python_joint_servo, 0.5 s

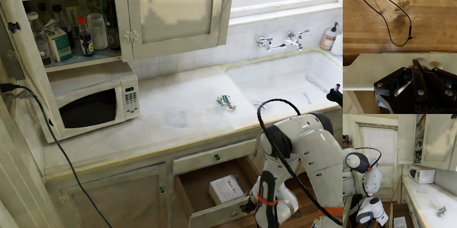R joints -32 62 -8 -133 -20 208 16, 346 -248 -246, 17 -8 -98, 53 84 2, 0. Camera 158 572 1075, 46 -58 -68, -78 -62 0
arm.servo_j([-0.560, 1.086, -0.133, -2.319, -0.354, 3.629, 0.278])
arm.gripper.move(0.000)

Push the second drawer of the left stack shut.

arm.servo_j([-0.551, 1.150, -0.139, -2.133, -0.326, 3.600, 0.287])
